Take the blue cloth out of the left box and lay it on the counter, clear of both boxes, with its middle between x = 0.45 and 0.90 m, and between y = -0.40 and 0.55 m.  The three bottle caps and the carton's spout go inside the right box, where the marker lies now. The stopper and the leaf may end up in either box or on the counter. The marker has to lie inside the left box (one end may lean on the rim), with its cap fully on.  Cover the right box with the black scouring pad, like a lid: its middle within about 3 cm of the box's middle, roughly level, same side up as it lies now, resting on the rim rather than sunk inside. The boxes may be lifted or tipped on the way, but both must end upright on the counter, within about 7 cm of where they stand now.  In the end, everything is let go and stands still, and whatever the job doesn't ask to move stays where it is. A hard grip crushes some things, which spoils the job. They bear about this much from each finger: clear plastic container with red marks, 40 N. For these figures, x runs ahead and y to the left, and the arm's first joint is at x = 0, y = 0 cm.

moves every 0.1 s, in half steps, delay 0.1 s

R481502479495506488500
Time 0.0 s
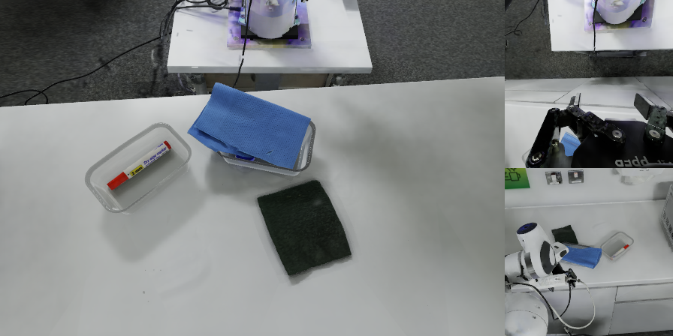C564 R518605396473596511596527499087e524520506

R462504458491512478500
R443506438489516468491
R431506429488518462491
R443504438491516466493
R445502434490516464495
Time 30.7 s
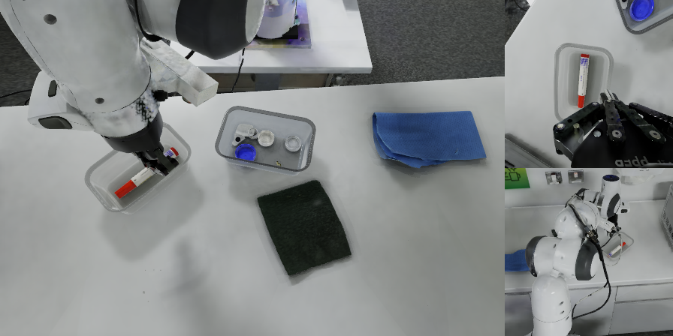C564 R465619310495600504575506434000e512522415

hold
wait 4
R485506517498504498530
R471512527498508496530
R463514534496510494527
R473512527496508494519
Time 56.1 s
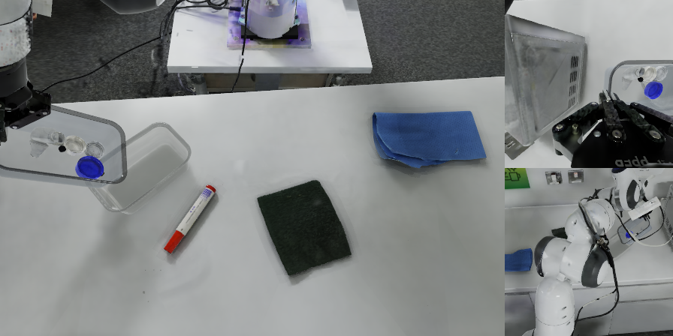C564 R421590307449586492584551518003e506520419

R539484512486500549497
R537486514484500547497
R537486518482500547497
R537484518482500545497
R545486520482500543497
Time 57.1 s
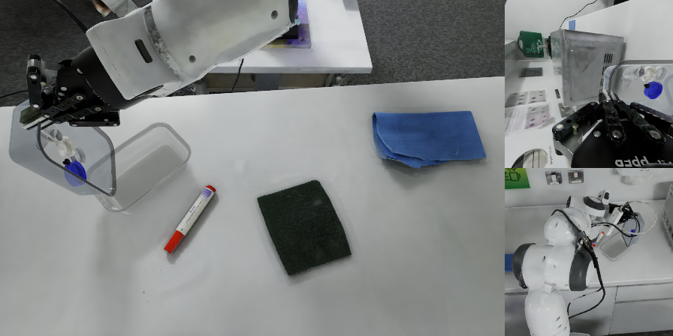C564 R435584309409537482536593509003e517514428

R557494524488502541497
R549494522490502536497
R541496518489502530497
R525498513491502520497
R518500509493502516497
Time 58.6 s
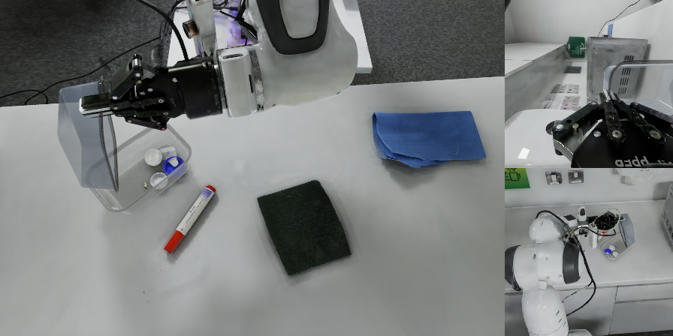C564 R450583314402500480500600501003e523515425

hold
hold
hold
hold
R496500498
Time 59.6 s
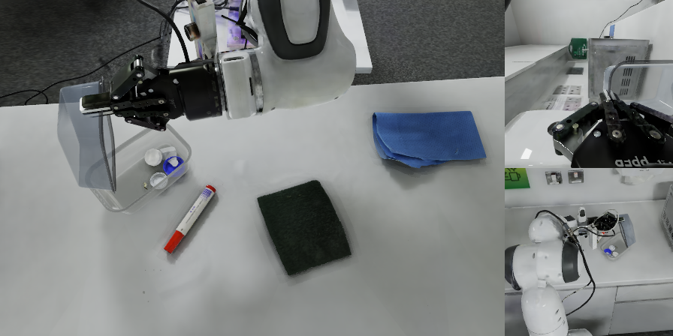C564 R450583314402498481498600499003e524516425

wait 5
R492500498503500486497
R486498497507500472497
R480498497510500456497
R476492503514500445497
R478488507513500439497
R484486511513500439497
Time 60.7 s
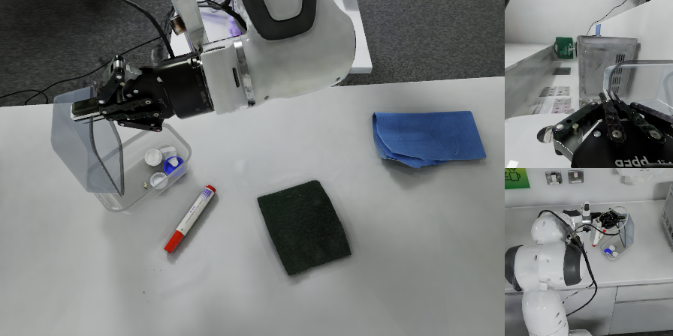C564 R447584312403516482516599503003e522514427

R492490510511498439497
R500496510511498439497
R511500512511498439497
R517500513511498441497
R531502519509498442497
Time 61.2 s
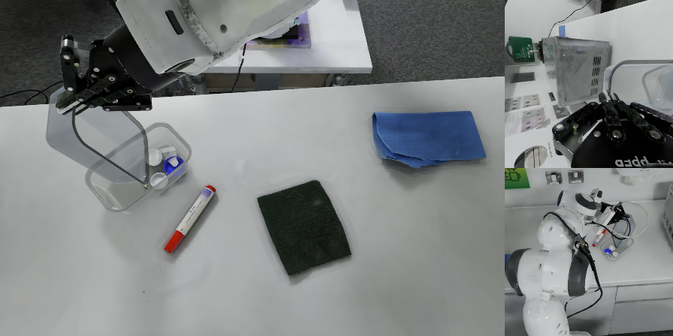C564 R445583313415551486550586509003e518511434

R543504522509498442497
R557508528509498442497
R565510531509498442497
R570514535510500444497
R570514539512502443497
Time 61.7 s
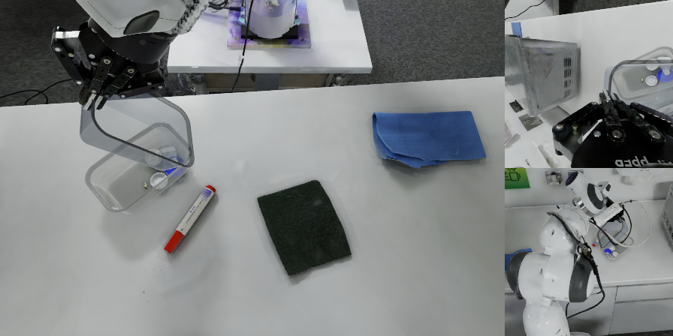C564 R453585316438578490577563513003e516510438

R574520543512502443497
R578524543512502443497
R582534544510502450497
R584540544508502454497
R584546546508500458497
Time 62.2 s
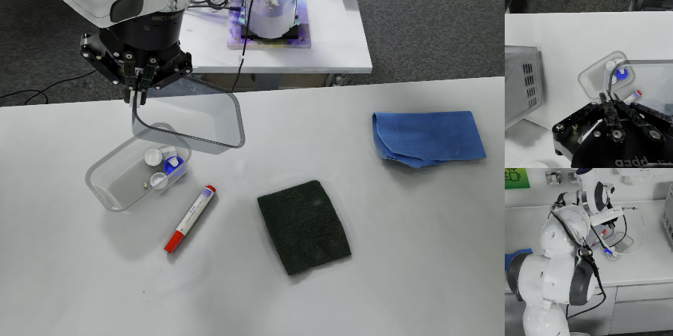C564 R465591321466594495593535513003e516510440

R586554548508500458497
R588556550506500458497
R590558552506502458497
R588558550506502456497
R586560550504502456497
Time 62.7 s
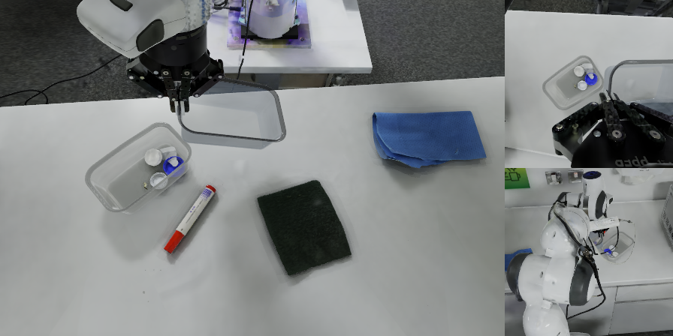C564 R479602326488599500599512512003e516510440

R580558547504502458497
R562568539502500462497
R545576530503500468497
R531580519501500472497
R518562509499500480497
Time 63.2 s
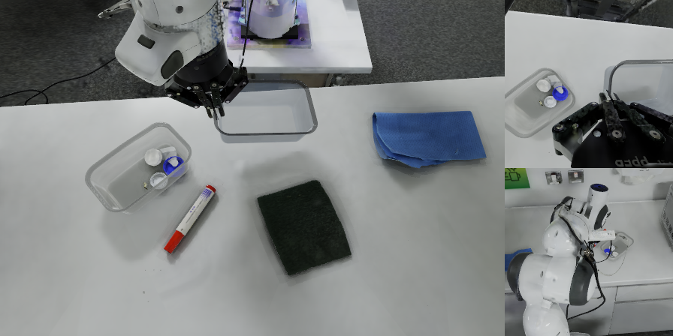C564 R490615333510599504599489511003e516510439

R512556501497500484497
R508548498497502486497
R508542498495502486497
R506538498495502488497
R504532500495500488497
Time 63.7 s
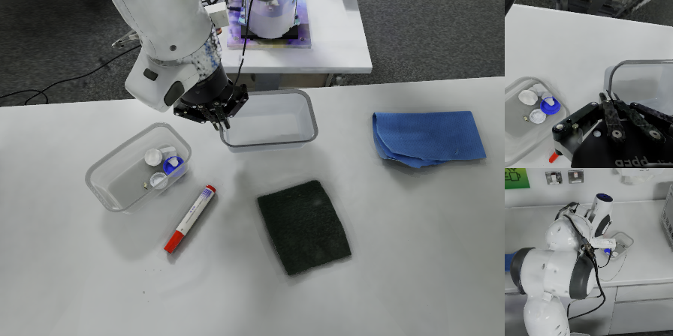C564 R491625334517598505598482511003e516512434

R506526500496500490497
R506522500496500490497
R506522498496502490497
R506522498496502490497
R506520500496502492497
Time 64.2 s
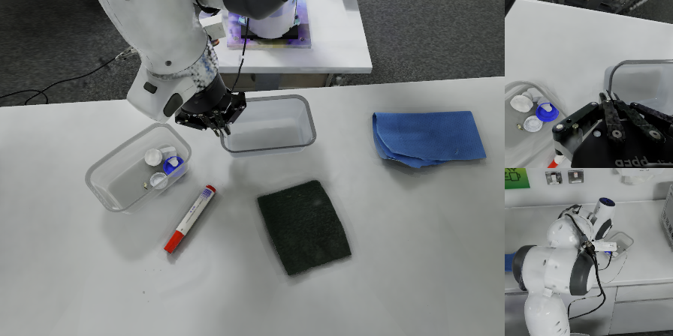C564 R492630334521598506597479511003e515513431

R506516500496502492497
R506508500496502494497
R506504500496502494497
R506502500496502494497
R506502500496502494497
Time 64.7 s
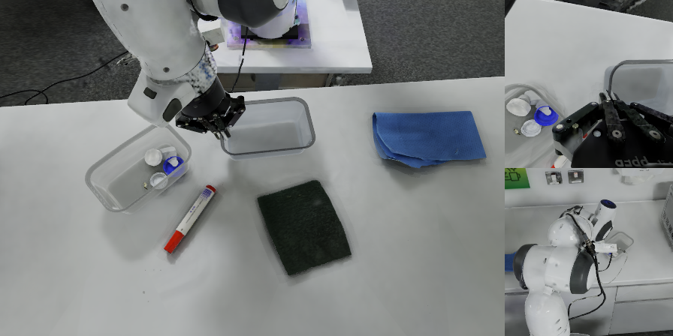C564 R491632334522597506597478511003e515513430

R506502500496502494497
R504502500
R504502500
R504500500
R506498500
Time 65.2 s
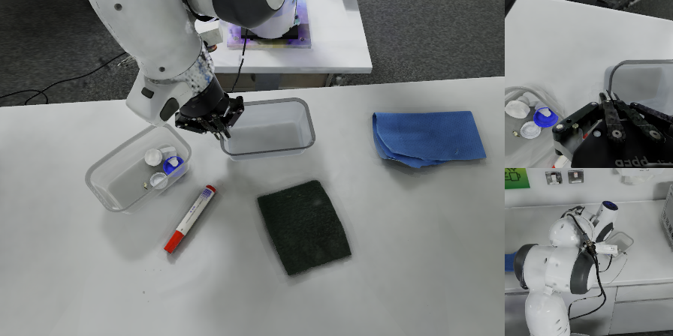C564 R492632334524597504596475511003e515513430

R504498500
R502496500
hold
hold
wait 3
R502496502500500500531
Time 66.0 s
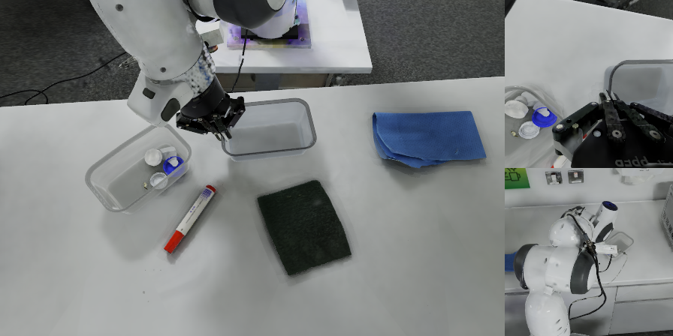C564 R492632333524597504596475511003e515513430

R502498502500500500531
R502498502500500500529
R500500502500500500520
R500500502502500500511
hold
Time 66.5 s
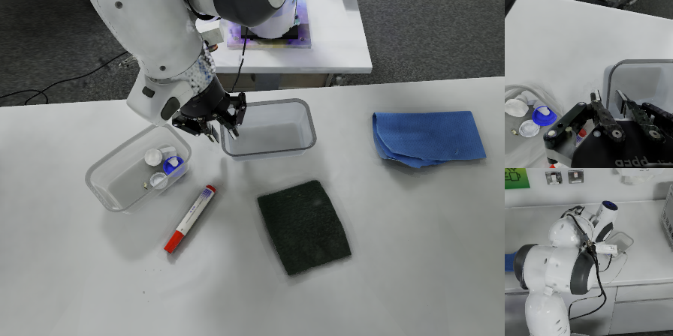C564 R492632333524597503596475511032e515513430

hold
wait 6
R494474502
R486448501
R473422481500504504500
R462404464500510508500
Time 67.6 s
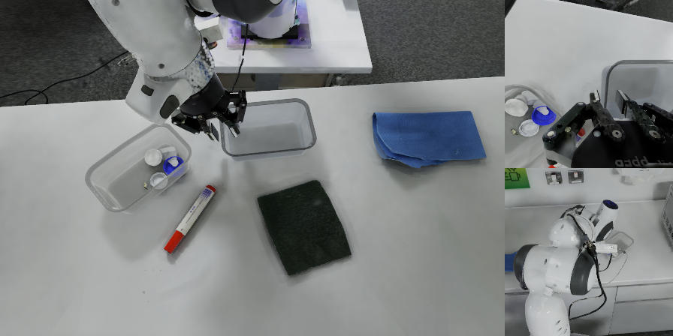C564 R492629333525597504596474511033e515513431

R457422440501520512500
R457450422503526514500
R460480418505528514500
R458500408507528516500
R456510400509530518500
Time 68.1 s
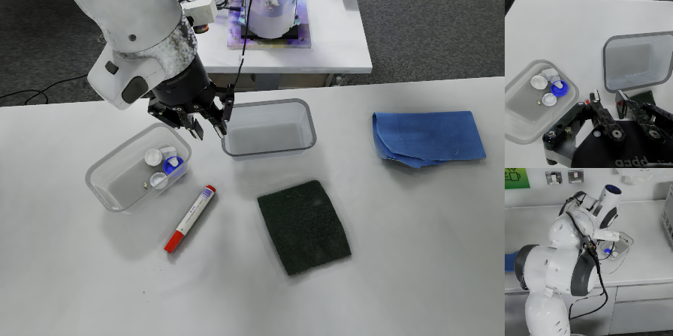C564 R487616323521598499598479498033e514513430

R458512400509528518500
R457510398509528518500
R462508404507526516500
R464508411507524516500
R467508423507520514500
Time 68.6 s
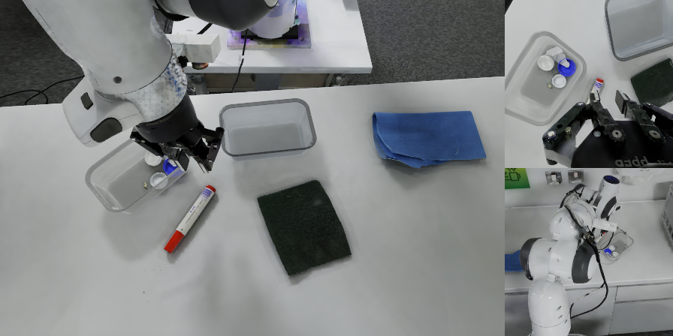C564 R482616308514599498597485480033e514519418

R471508443507514512500
R474506453507510512500
R476506459504510510500
R478506461504508510500
R480506465504508510500
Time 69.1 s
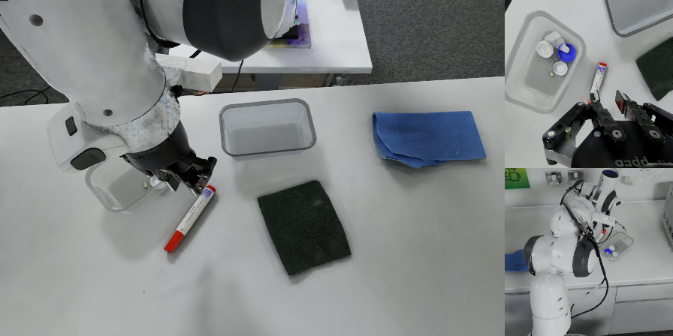C564 R479616300511599498595489471033e514524411

R481508467504508510500
R481508469504506508500
R483508471504506508500
R483508473504506508500
R485508479504504508500
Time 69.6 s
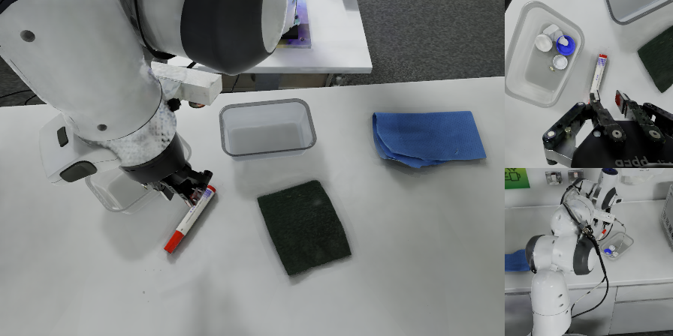C564 R478616296509600497594491466033e514527408

R487508483504502506500
R489508488504500506500
R490508490504500506500
R490508490504500506500
R490508490504500506500
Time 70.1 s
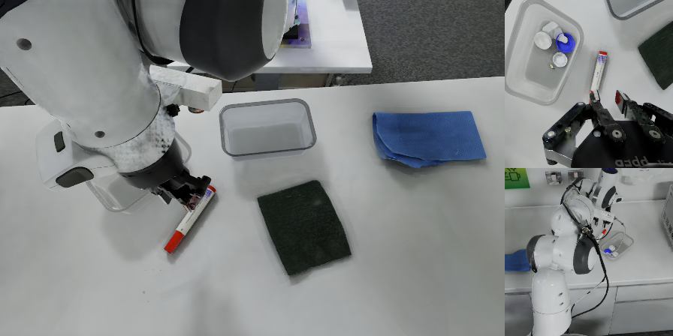C564 R477616295508600498593492465033e514528407

R492508490504500506500
R494508492
R498504496
hold
hold
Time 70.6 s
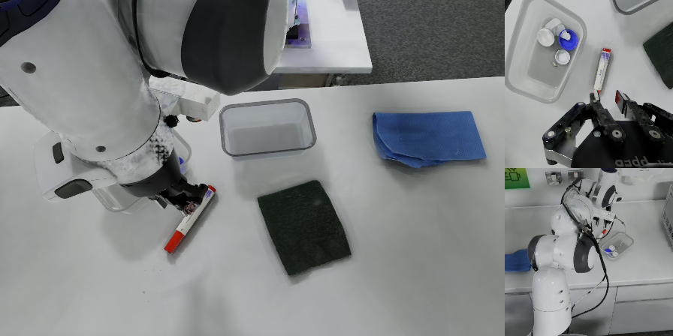C564 R476617293505600500593495465033e514530404

R502496502
R502498504
R502498504
R502500504
R502500504
R502500504
R502500504
R502500504
R504524510500512502500
R509548516502522504500
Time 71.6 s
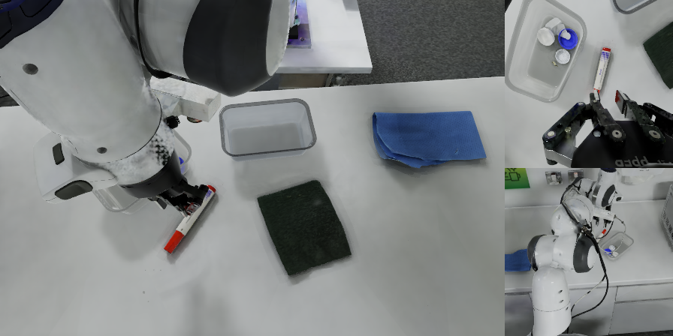C564 R476617293505600500593495464033e514530404

R509570520502530506500
R507578514500530508500
R504570510498526508500
R498560502496516508500
R494550496494508506500
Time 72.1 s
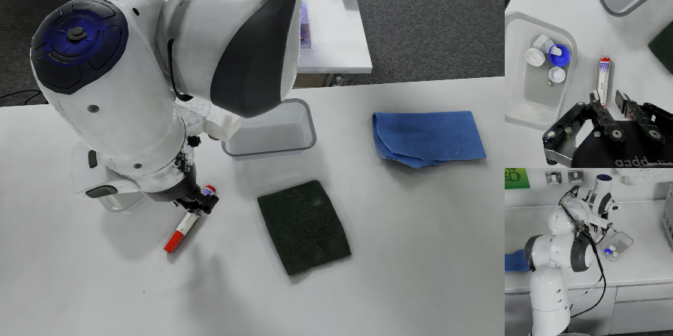C564 R478628297503600503586499450033e516531404

R492542494494504504500
R492536492494502504500
R494530490494502502500
R495528488
R495528486
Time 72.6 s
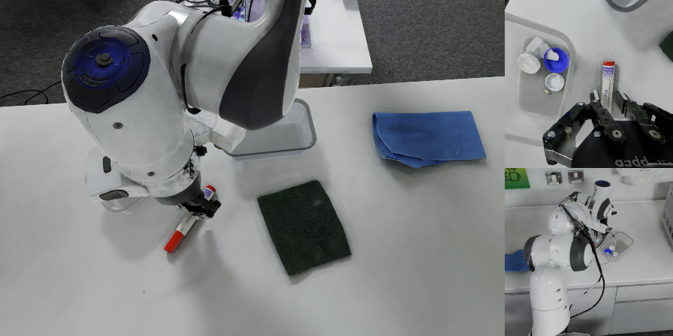C564 R478634298501600503585501448033e517531403

R497528486
R497528484
R499524484
R499518484
R501514484494500500466
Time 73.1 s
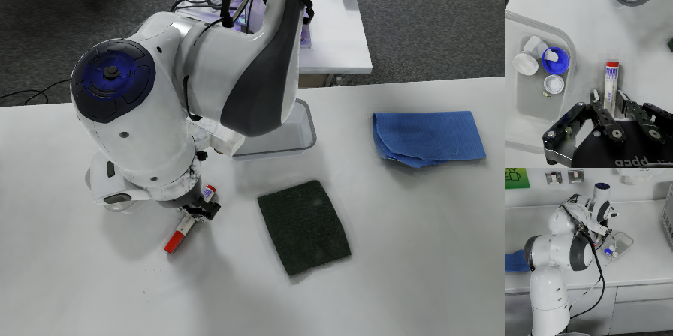C564 R477637299501600504585501447033e517532402

R501510484494500500466
R501508484494500500469
R501508488494500498479
R502508492496500498482
R502508496498502498482
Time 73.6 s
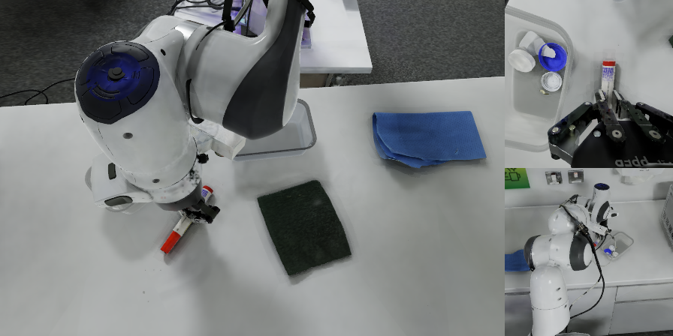C564 R477638297500600502585501448017e517532402

R502508498500502498482
R502508500
R502508500
R502508500
R502508500
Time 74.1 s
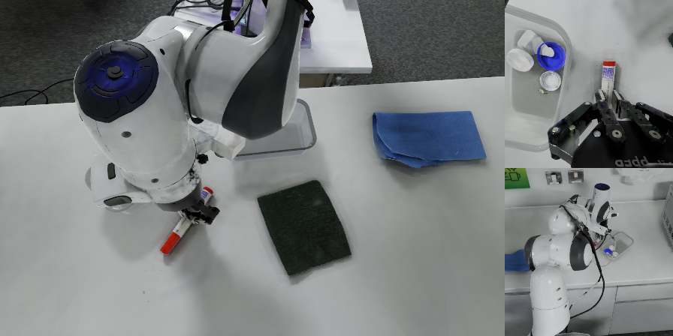C564 R477638297500600501585500447017e517532402

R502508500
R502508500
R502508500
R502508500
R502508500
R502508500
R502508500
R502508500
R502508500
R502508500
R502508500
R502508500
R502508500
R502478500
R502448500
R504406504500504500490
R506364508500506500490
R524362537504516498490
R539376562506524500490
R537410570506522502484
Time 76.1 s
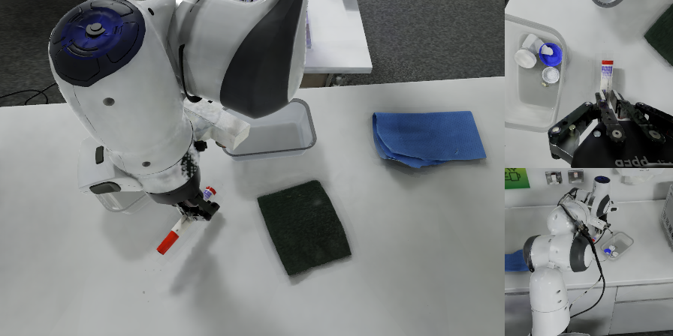C564 R479626295502600498582497442012e517529406

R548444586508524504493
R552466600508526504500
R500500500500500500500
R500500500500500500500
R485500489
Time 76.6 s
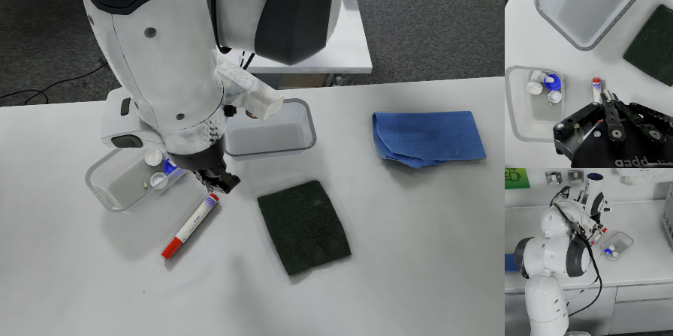C564 R487620302503600499574497433000e519522414

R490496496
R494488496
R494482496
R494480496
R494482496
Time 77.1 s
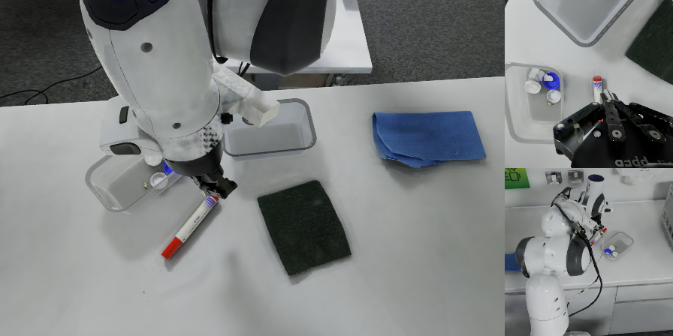C564 R487622301503600499574497433000e519523412

R496486500
R496492504
R500496508
R502500508
R502500506
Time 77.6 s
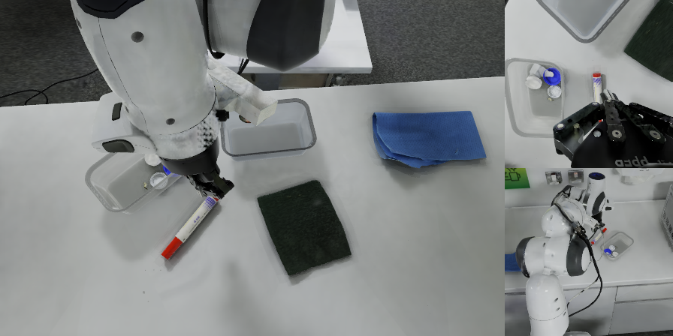C564 R486620300502600498574497433000e519523412

R502500504
hold
hold
hold
R502500500500500500534
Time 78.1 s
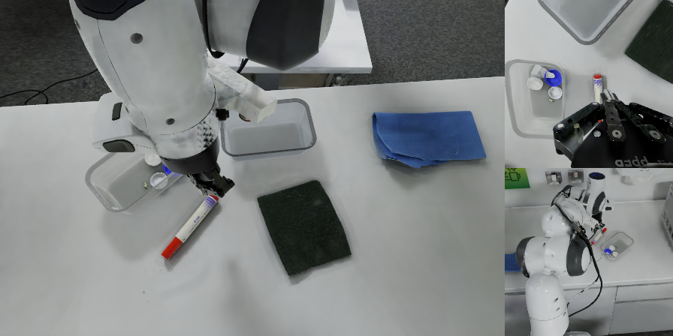C564 R486620301503600499575497433000e519523412

R502500500500500500534
R500500500500500500531
R500500500500500500523
R500500500500500500514
R500500500500500500505
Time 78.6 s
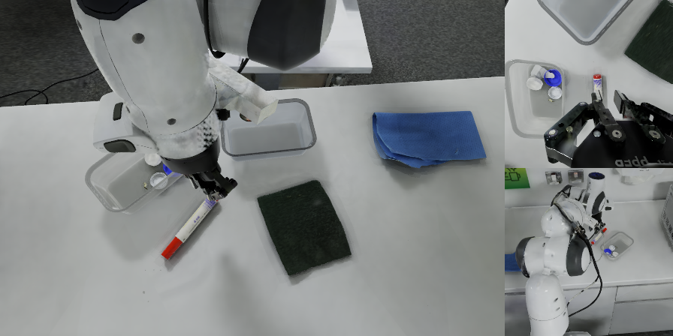C564 R486619301503600499575497434031e519523412

hold
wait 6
R483514485500496502500
R469528467502490502500
R456548454502486504500
R452560448502486504500
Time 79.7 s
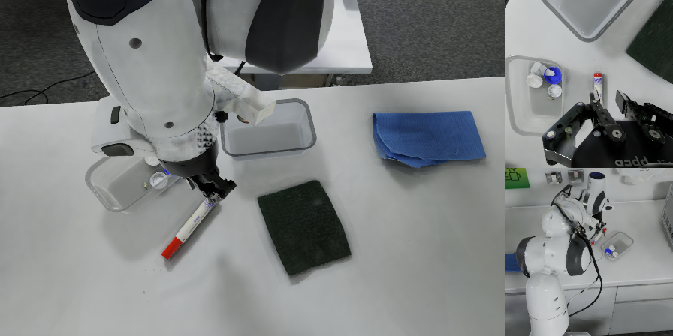C564 R484620300502600499577498436034e519524411

R456562450502488504500
R470560461502492502500
R483550469
R491542476
R495534480
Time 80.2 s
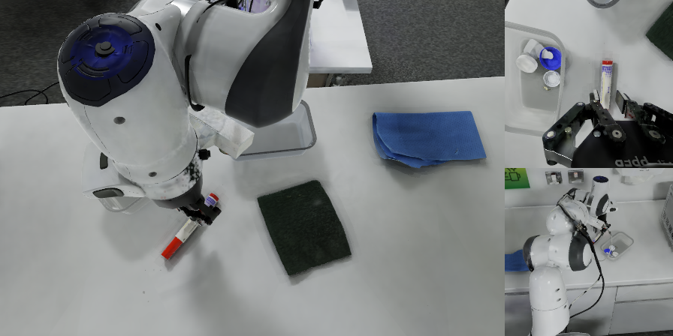C564 R478630295500600502580501440034e518532403

R495526484
R495524484
R493524484494500498500
R493526482494500498500
R493528482494500498500
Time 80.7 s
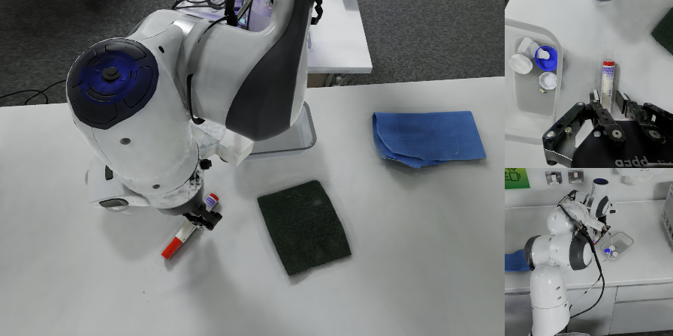C564 R479634295500600503580502441034e517534401

R493524484494500500500
R495518484494500500500
R495512484492500500500
R495510484492500500500
R495508484494500500500
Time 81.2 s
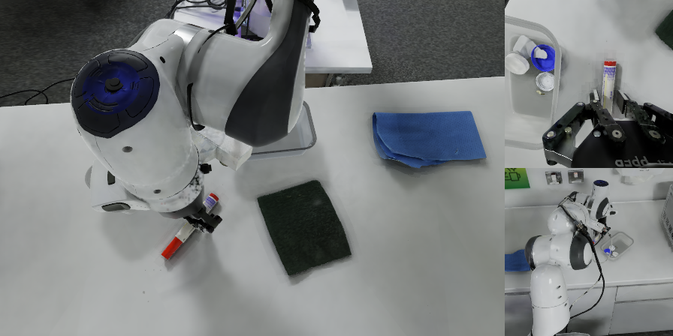C564 R478636294500600503581502441034e517535400

R495508486494500500500
R496508490
R496508494
R498504498
hold
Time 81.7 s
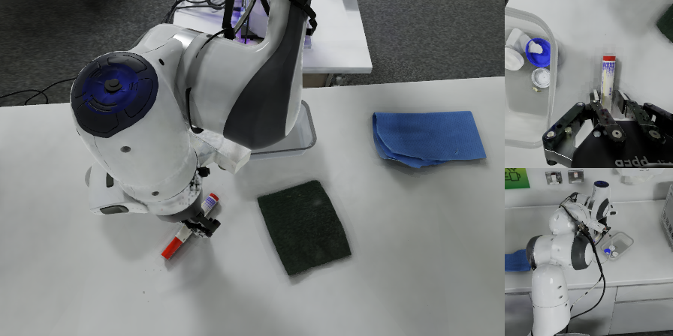C564 R478637292500600501580500441034e516535400

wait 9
R500504504
R500508504
R500508502
R500506502
hold
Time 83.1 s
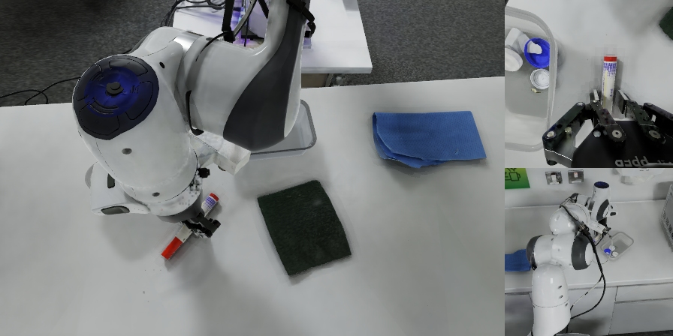C564 R478638293500600501580500441034e516535400

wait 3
R500502498
R500504498
R500504500500500500465
R500502500500500500465
R500502500500500500468
